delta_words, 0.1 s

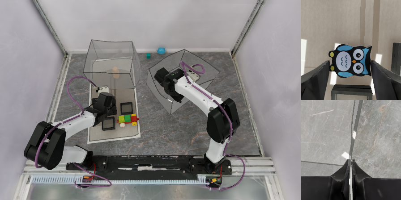R 148 825 480, 48 78 39, 64 -1 -77, 3. L -251 931 463, -12 73 67, 99 3 15, 66. Camera 966, -1 87 49, 100 1 0

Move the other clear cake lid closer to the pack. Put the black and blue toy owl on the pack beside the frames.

R left 4 up 2 near 2 ccw 1 tipleft 1 close 3 L right 6 down 2 away 2 cw 1 tipright 1 close 41
